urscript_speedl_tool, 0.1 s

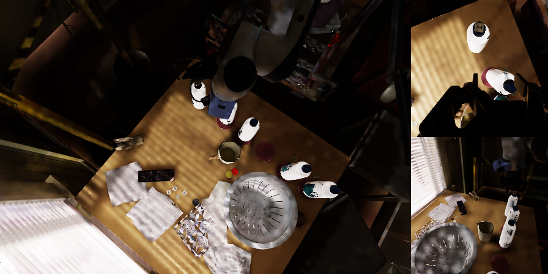R 37 733 330, -9 95 29, 87 -7 50, 64. Camera 1009, -1 97 23, 100 1 0

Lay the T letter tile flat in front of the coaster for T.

speedl(in_tool([0.223, -0.076, 0.060, 0.13, -0.54, 0.28]), a=5)
rq_move(126)
